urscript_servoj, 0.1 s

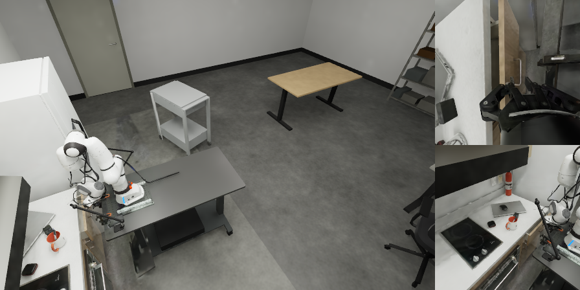R joints -16 14 9 -168 -154 147 59, 280 -49 -38, 44 -26 -86, -89 -3 -45, 32. Camera -183 1389 1584, -33 -68 -65, -90 44 0
servoj([-0.2780, 0.2507, 0.1642, -2.9302, -2.6871, 2.5617, 1.0242])
rq_move(155)

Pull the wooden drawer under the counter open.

servoj([-0.2912, 0.1966, 0.1748, -2.9207, -2.7361, 2.5453, 1.0778])
rq_move(119)
